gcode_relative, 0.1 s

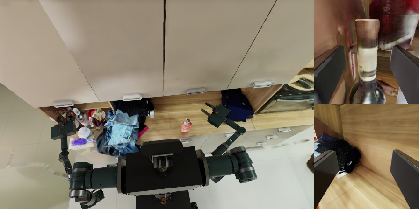R 438 -359 303, 71 70 -1, 70 -71 1, 56. L 487 674 268, 98 21 -2, 21 -98 -1, 47. Camera -135 19 1393, 50 -3 -86, -10 -99 -2

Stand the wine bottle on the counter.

T1 G91 G1 X0.0 Y0.0 Z0.0 A0.0 B0.0 C0.0 S56.3
T2 G91 G1 X0.6 Y-0.1 Z1.4 A0.0 B0.0 C0.0 S47.7
